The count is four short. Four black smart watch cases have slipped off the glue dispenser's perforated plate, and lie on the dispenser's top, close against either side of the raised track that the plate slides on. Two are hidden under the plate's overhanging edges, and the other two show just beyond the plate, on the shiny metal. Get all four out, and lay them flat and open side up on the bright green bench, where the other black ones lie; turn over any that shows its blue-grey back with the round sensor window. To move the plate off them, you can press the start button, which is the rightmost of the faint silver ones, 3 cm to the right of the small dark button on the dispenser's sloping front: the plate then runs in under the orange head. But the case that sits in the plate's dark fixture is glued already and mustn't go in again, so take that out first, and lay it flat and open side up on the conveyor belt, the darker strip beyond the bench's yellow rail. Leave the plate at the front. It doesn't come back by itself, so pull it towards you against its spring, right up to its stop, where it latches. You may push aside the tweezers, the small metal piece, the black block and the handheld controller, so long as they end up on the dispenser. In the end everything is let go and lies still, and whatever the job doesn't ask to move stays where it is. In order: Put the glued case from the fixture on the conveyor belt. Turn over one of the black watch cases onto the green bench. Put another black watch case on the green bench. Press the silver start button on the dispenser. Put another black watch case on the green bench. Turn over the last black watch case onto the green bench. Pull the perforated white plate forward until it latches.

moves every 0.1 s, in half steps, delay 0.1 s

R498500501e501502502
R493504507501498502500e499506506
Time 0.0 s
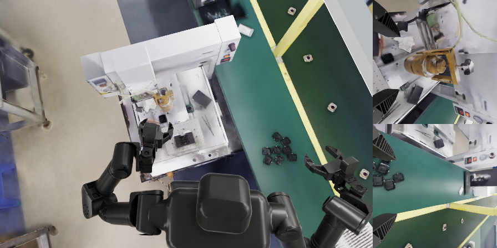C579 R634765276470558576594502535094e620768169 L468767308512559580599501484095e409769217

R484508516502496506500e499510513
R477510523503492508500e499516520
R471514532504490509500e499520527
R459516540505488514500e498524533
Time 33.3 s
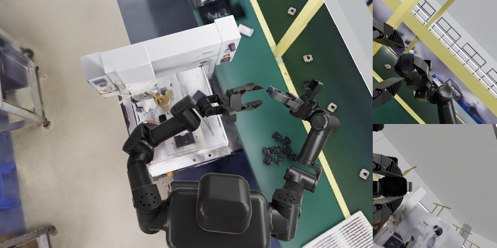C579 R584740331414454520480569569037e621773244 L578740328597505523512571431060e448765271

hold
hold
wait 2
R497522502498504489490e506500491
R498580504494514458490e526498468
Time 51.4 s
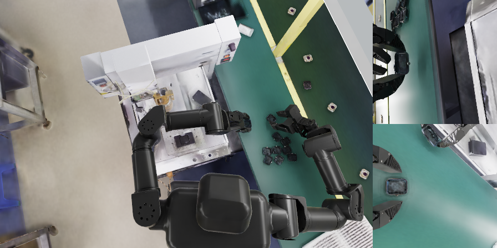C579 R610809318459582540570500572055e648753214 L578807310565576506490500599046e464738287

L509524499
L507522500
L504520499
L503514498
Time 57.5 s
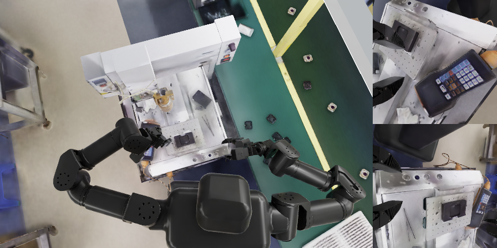C579 R543808274440580502476479595055e649747225 L471799294523594524428500570056e397726242

R490496482500494500500e501498504
R498498497
hold
hold
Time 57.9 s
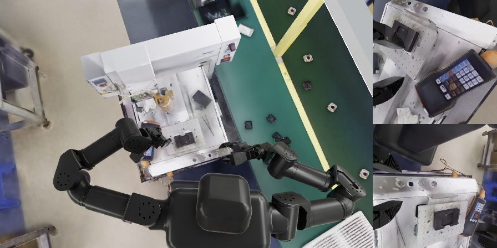C579 R541807272440580501474479594055e649746226 L471799294523594524428500570056e397726242

hold
R494512499500500500460
R492522498500500500460
R489528498498500501460
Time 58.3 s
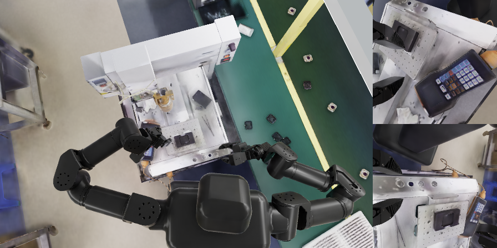C579 R541809272440580501473479594029e649748226 L471799294523594524428500570056e397726242

R490530500498500501471
R488530501500500500483
R487528499500500500495
R491520497
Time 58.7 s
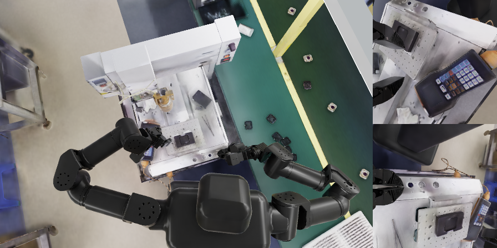C579 R539815272440580501473479594000e647751226 L471799294523594524428500570056e397726242

R492522498
R490526500
R489528498
R487528499
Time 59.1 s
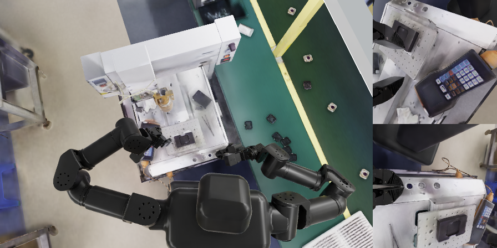C579 R537820272440580501473479594000e645755227 L471799294523594524428500570056e397726242

R487528499
R489528498
R492522498
R493520504
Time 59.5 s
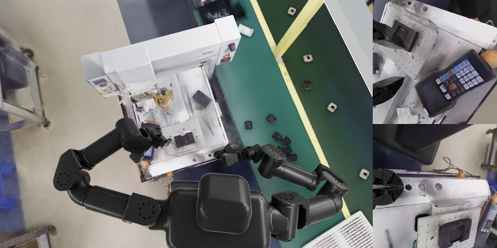C579 R536825271440580501473479594000e643758227 L471799294523594524428500570056e397726242

R494522509
R497514507
R498506504
R502494499
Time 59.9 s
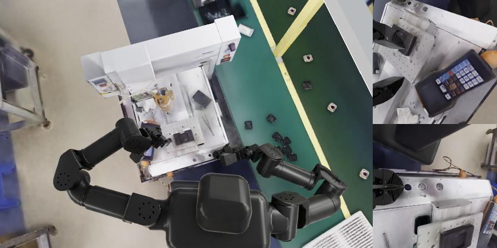C579 R535827272440580500473479594000e643759227 L471799294523594524428500570056e397726242

R503482493
R503480493
R504480499501500502540
R509476503500500500540
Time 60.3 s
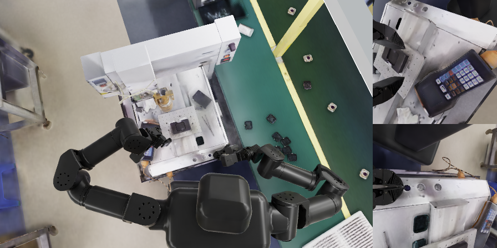C579 R536824271440580500474480594006e644757227 L471799294523594524428500570056e397726242

R511472505500500500540
R511470505503500501531
R512472507503500501519
R511470505500500500510
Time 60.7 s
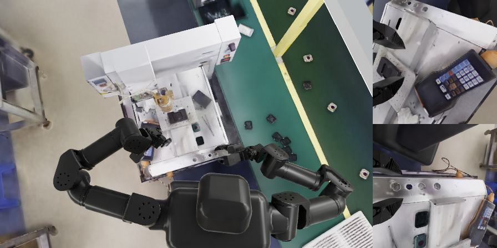C579 R538819271440580501474479594052e646754227 L471799294523594524428500570056e397726242

R508478504
R502490503
hold
hold
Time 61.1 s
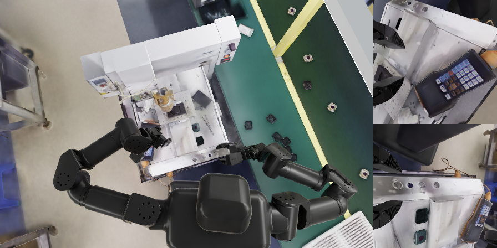C579 R539816272440580500474480594055e646753227 L471799294523594524428500570056e397726242

hold
R496500508e496504508
R482504527497504499500e481520530
R464510546491506497500e461536560
R447508560487506495500e441538588
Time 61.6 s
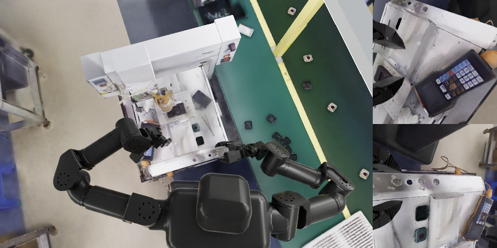C579 R535817276441581499476483596055e641755234 L471799294523594524428500570056e397726242

R433502565486504490500e425528611
R429498560487500485500e414508623
R433492550489496481500e409486622
R449488542494494477500e415472606
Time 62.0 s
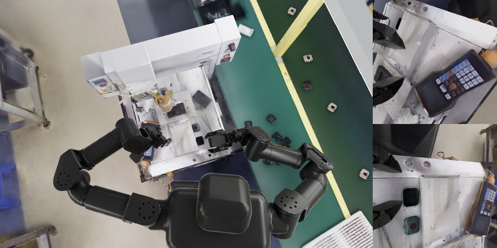C579 R522818287449586490476497597055e627758254 L471799294523594524428500570056e397726242

R464488532498494479500e429466581
R479492519498498487500e454474550
R492498510500500493500e480488521
hold
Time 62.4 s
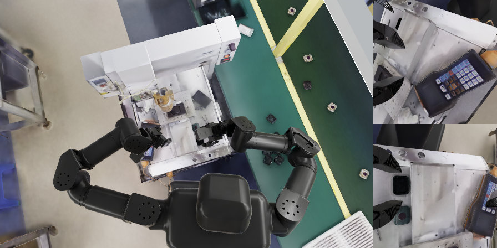C579 R517816292459590488473500596055e616754267 L471799294523594524428500570056e397726242

hold
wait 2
R498512497
R496522493
R495528489498502501500
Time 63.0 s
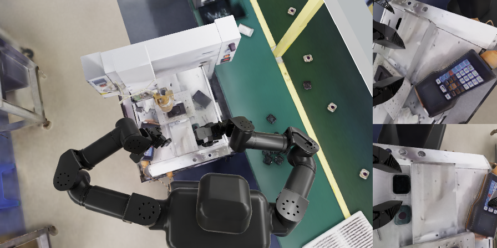C579 R517818291459591488473500596055e615754267 L471799294523594524428500570056e397726242

R494524492
R495524496
R493522497
R495522496
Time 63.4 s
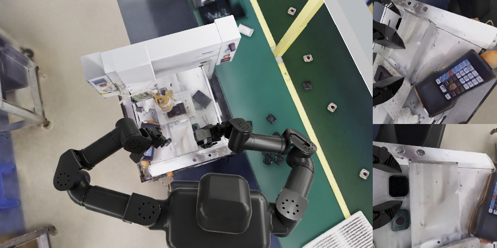C579 R516823290459590488474501597055e615757266 L471799294523594524428500570056e397726242

R494516499
R497508499500502500460
R497502499500502500460
R499500498500500500460
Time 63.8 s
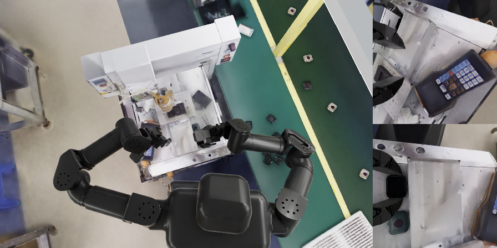C579 R515825290459590489475501597046e614758266 L471799294523594524428500570056e397726242

R498502497500500500460
R499502498500500500460
R499502498500500500460
R502490499
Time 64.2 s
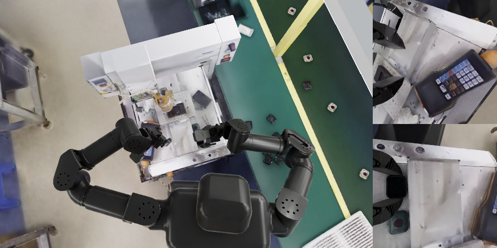C579 R515825290459590489475501597046e614758266 L471799294523594524428500570056e397726242

R504478499
R507468503
R507466507
R506468506
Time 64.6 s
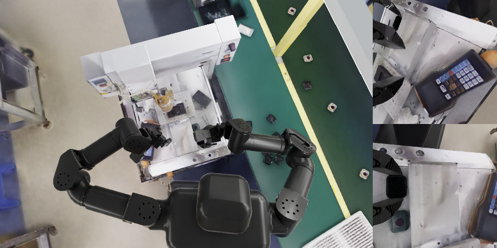C579 R516820290459590488475501597046e615756266 L471799294523594524428500570056e397726242

R506474506
R505486504
R502494503
hold
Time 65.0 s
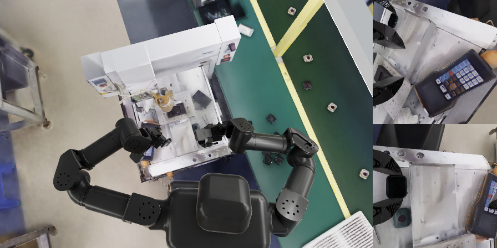C579 R517817290459590489475501597046e616755267 L471799294523594524428500570056e397726242

hold
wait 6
R507498503499500503490e510502493
R521492510497504509490e529508475
R542488520491508516490e552512453
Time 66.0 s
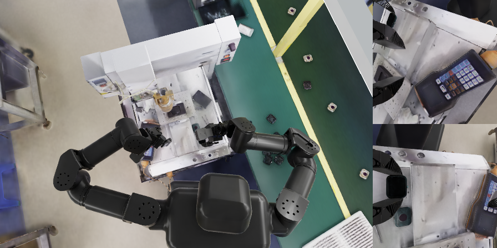C579 R519816291456589488476501597046e620755263 L471799294523594524428500570056e397726242

R575484529491510518490e571512430
R611482536495514518490e585504411
R645482532497512514490e592490397
R669480521502508506490e589472392
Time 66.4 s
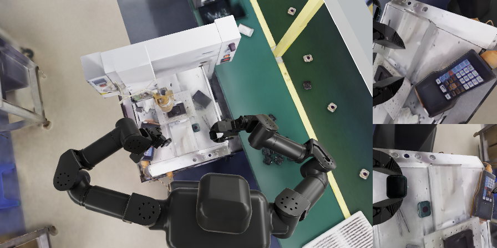C579 R539811296444582487481503598046e635754248 L471799294523594524428500570056e397726242

R685480510505504497490e582452396
R683474492507496488490e569436405
R669470482507490481490e556430421
R640468475505488479490e539432440
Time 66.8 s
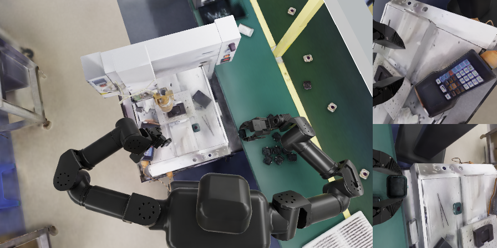C579 R576805295451586488478500598046e649744230 L471799294523594524428500570056e397726242

R604474478505488482490e527442458
R561484487502492489490e513464477
R524496496e504486492
R506502498
